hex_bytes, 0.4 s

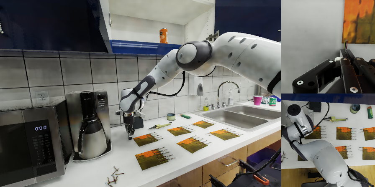R -96 409 746, 0 100 0, 44 0 -90, 5. Camera 424, -1 13 99, 100 5 0

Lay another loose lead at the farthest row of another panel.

8147FF7F6800801809C66
